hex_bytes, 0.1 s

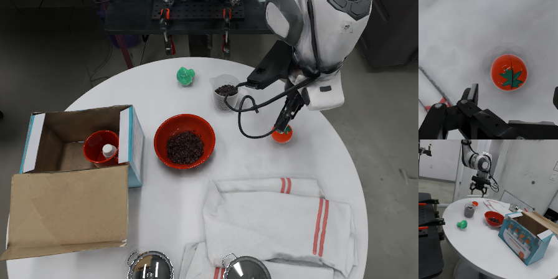R 200 586 359, 0 100 0, 57 0 82, 83. Camera 685, 0 89 45, 100 0 0

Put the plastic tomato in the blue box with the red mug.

7FF80081180080080001F
